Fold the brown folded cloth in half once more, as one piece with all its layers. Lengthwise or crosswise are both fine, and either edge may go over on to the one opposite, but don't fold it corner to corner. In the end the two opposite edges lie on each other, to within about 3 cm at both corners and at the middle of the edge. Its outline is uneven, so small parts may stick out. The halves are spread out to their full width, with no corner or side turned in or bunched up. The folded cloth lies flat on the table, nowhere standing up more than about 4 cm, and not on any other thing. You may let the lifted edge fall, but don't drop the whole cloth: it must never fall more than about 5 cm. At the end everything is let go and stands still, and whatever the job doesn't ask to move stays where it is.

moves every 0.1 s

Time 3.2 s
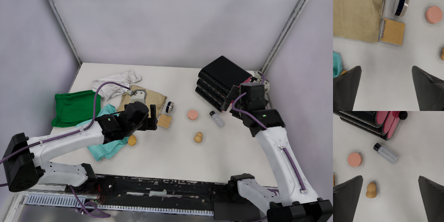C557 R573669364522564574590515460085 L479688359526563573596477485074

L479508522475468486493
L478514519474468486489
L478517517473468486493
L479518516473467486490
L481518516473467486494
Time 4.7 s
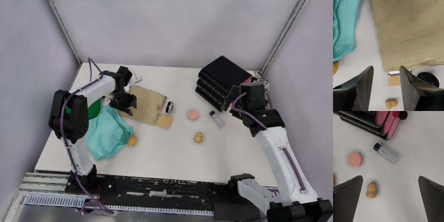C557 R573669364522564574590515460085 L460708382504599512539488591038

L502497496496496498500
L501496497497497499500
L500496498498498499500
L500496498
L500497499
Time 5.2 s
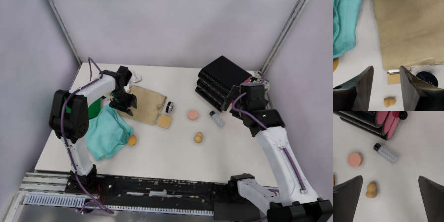C557 R573669364522564574590515460085 L460708382505599510537489592038

L500498499
hold
hold
hold
hold
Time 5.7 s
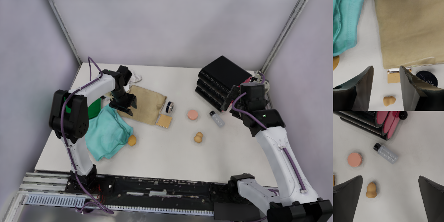C557 R573669364522564574590515460085 L460707382505599509536490593038

hold
L497514501496500501500
L495527501492500503500
L495540500493500503500
L497547498495501502500
L499532497
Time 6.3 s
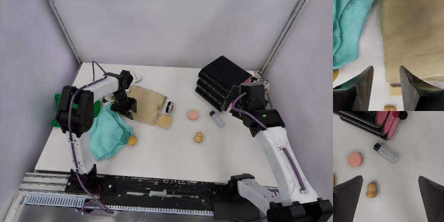C557 R573669364522564574590515460085 L459718381502600501535498594038

L500526499
L501522502
L501519501
L500517499
L500512498500501500487
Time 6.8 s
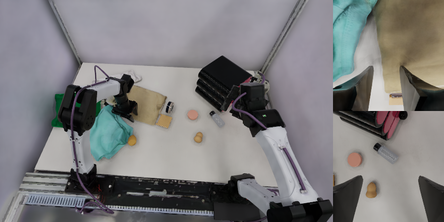C557 R573669364522564574590515460085 L459723382503600502535497594038

L499508497500501500487
L499508496500501500491
L499507495
L499507495
L499505496
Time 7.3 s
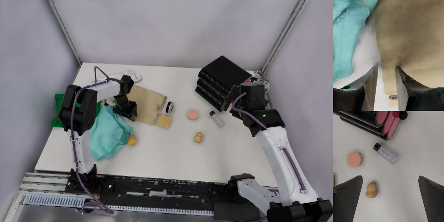C557 R573669364522564574590515460085 L459724382503600503535496594026

L499504496500501501474
L499504496500501501474
L498503494498501501484
L497504494498501502492
L497503494498501502492
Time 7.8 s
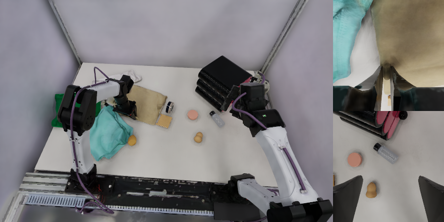C557 R573669364522564574590515460085 L459724383505600504535494593009

L498503495498501502492
L498482498
L498461500
L498462500
L499466504
L499476503
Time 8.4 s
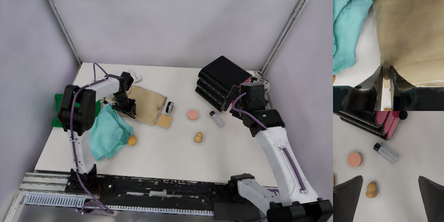C557 R573669364522564574590515460085 L459720382503600500535499594009

L499480504
L500480506504500500492
L501480507504500500492
L501481507505500500491
L501484507505500500492
